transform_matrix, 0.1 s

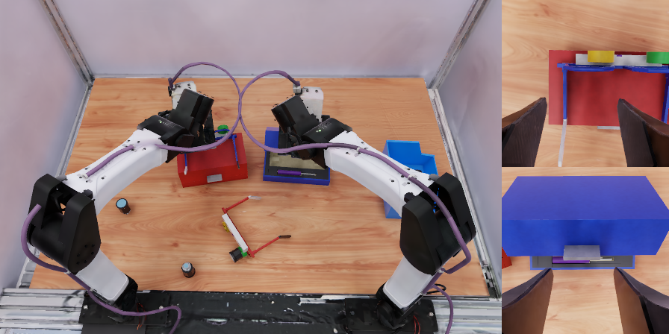R 367 -106 158, 71 -6 -70, -8 -100 2, 61. L 380 171 157, 70 14 -70, 19 -98 -1, 69. Camera -184 -10 942, 53 3 -85, 3 -100 -2
right matrix: 0.704 -0.076 0.706 0.367 -0.043 -0.997 -0.065 -0.106 0.709 0.015 -0.705 0.158; gripper: 0.061
left matrix: 0.692 0.188 0.697 0.380 0.122 -0.982 0.144 0.171 0.712 -0.015 -0.702 0.157; gripper: 0.069

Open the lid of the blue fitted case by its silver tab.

right matrix: 0.689 -0.051 0.723 0.382 -0.056 -0.998 -0.017 -0.098 0.723 -0.029 -0.690 0.148
left matrix: 0.692 0.188 0.697 0.380 0.122 -0.982 0.145 0.171 0.711 -0.015 -0.703 0.157; gripper: 0.068
